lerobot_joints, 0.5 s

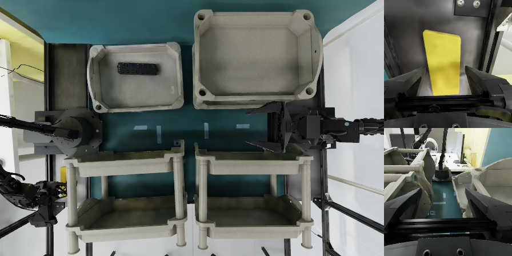R joints -1 -54 69 -2 -14 0, 2 -179 292, 2 100 2, 100 -2 3, 74. L joints -101 -7 55 -5 41 -9, -217 524 13, 0 5 -100, 0 100 5, 73. Camera -14 5 857, 3 -3 -100, -2 -100 3
{"right_j1.pos": -1.1, "right_j2.pos": -54.4, "right_j3.pos": 69.2, "right_j4.pos": -1.7, "right_j5.pos": -14.2, "right_j6.pos": -0.2, "right_grip.pos": 100, "left_j1.pos": -101.2, "left_j2.pos": -6.5, "left_j3.pos": 55.1, "left_j4.pos": -4.6, "left_j5.pos": 41.3, "left_j6.pos": -8.8, "left_grip.pos": 99}

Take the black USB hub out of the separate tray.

{"right_j1.pos": -1.1, "right_j2.pos": -54.4, "right_j3.pos": 69.2, "right_j4.pos": -1.7, "right_j5.pos": -14.2, "right_j6.pos": -0.2, "right_grip.pos": 100, "left_j1.pos": -95.3, "left_j2.pos": -23.8, "left_j3.pos": 46.5, "left_j4.pos": -6.3, "left_j5.pos": 70.9, "left_j6.pos": -6.5, "left_grip.pos": 100}
